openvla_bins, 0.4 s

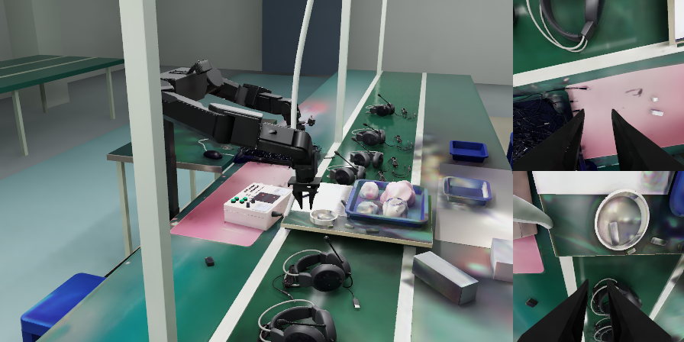R 162 113 1640, 8 94 33, 95 2 -30, 27. L 182 -122 2242, 23 95 21, -50 30 -81, 40. Camera 812, 0 -94 -34

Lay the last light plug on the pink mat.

158 124 156 127 123 125 74 128 128 128 128 128 128 101
